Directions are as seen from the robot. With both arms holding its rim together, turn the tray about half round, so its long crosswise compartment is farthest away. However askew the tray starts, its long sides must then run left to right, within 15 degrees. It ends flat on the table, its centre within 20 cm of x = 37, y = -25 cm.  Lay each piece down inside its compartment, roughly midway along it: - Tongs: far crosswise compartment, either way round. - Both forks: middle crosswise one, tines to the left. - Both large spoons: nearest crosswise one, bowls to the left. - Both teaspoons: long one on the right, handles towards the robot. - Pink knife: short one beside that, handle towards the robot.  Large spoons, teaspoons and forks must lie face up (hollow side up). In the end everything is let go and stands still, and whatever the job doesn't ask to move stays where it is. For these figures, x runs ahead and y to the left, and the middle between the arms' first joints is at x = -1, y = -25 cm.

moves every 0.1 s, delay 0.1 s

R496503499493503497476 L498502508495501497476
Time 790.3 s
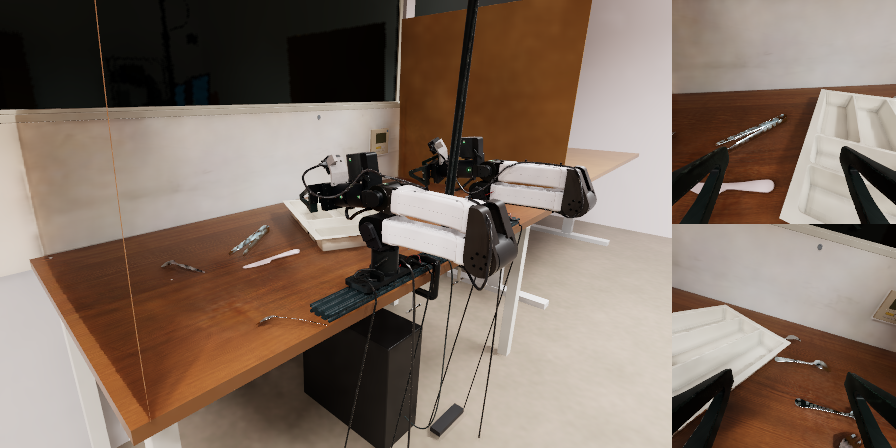C518 R567562585424510564561477576094 L485565503435519574575502566094

R491507499487507494476 L495505516490503494476
R489504500482511492488 L493504523486504492489
R493494506482516494500 L491496526486504493500
R495490509483519496500 L490492528486505494500
R494491509483520497500 L489492529486505494500
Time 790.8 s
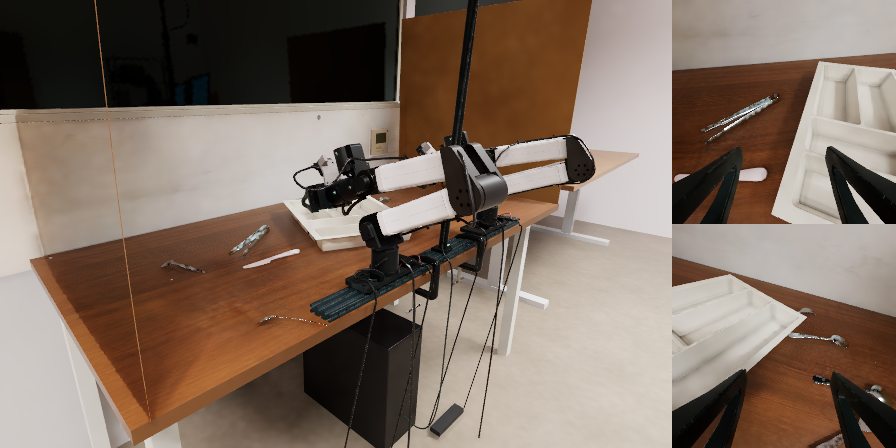C518 R562570582430537561559482578071 L483571510443542571579503562071

R491491507482519498500 L489492531486505495500
R489491507482519499500 L489494531486506494500
R487490505482518500500 L489494531486506494500
R485491504482518499500 L489495532485506493500
R482490502482517500500 L489492534486506494500
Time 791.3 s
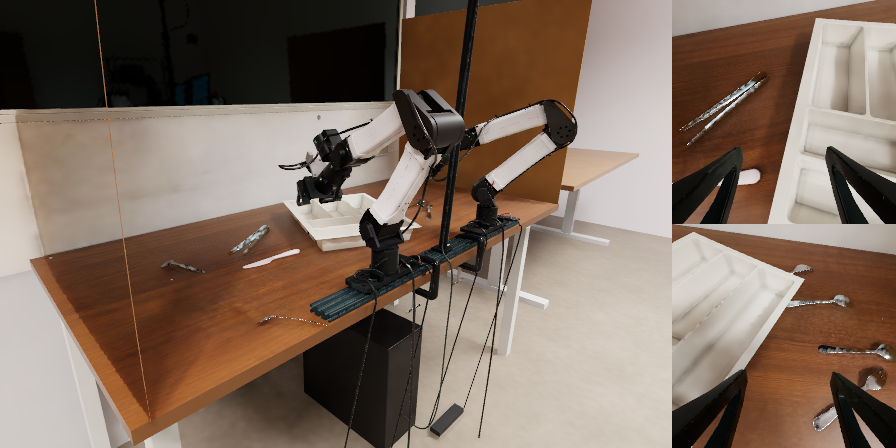C518 R559575583451564559571490570071 L479575520456568559584506555071

R480491502482517500500 L489493534487506494500
R479491501483516500500 L489495534487506494500
R478494499482515500500 L489496535486506493500
R478496497481515499500 L488496535486507493500
R477497497480515499500 L488497536487507493500
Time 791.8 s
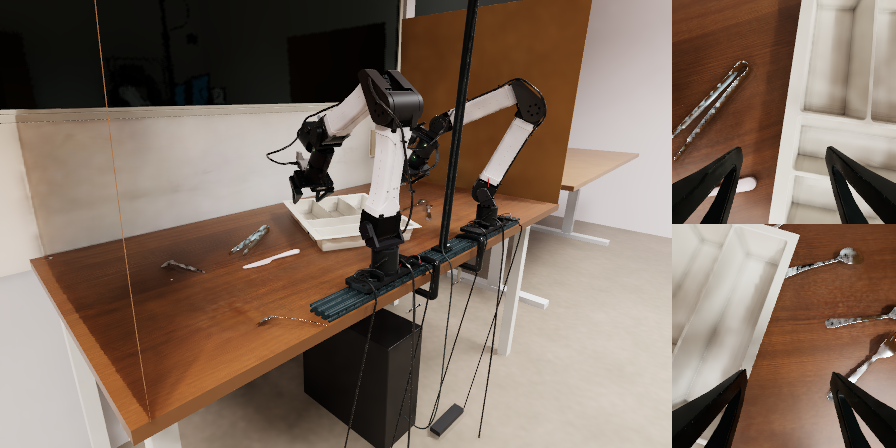C518 R555578582473583548582493557071 L475577532472587541588506547070

R476498498480515499500 L489497536487507493500
R476499498480515499500 L490499537487507492500
R477499498481515498500 L490499536487507493500
R478499498482514498500 L490500534489506494500
R481498499487511500500 L493499528493505496500
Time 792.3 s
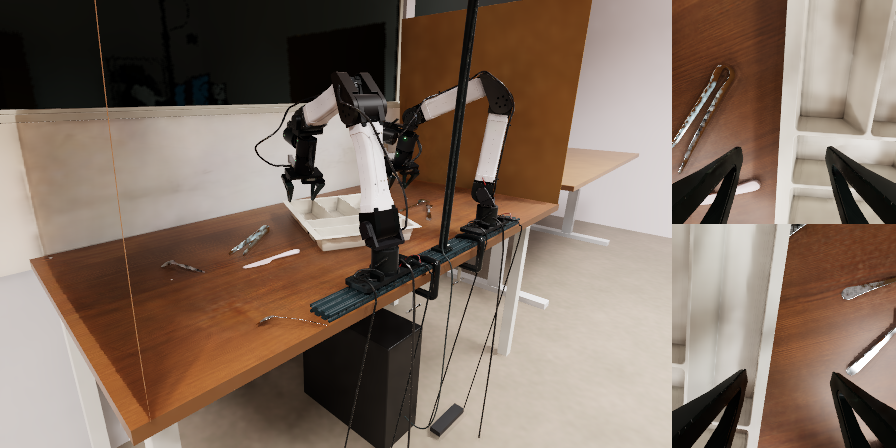C518 R550581580491596527589496545071 L471579543488598519592504539070

R484501500490509502500 L495502522496504497500
R487503500493507502500 L497505516498503498500
R489504501494506501500 L498507514498503498500
R491504501495506501500 L500508512498503498500
R491502502496505501500 L500507512499503498500
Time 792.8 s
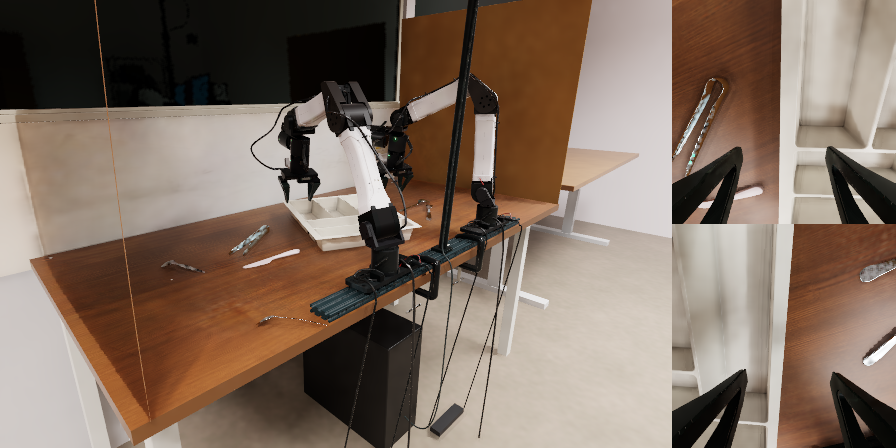C518 R547584579496599516592498538071 L469582549493599511593502536070

R491502502496505501500 L501506512499503498500
R491502502496505501500 L501505512499502498500
R491502502497505501500 L502505511499502498500
R492499503498504502500 L502503510
R493496503499503502500 L502501508
